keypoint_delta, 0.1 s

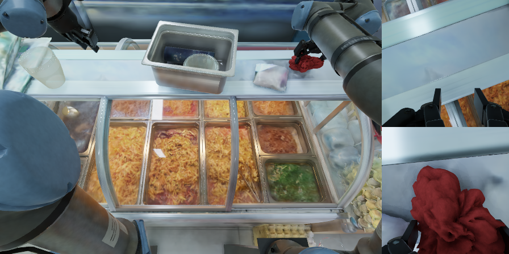R 497 612 662, 0 100 2, 100 0 -8, 87. L -348 470 585, 13 95 28, 94 -3 -34, 42. Camera 665, 0 87 49, 100 0 0

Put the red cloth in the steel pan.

R499508500505500500496500500 L433501491495503502487497504
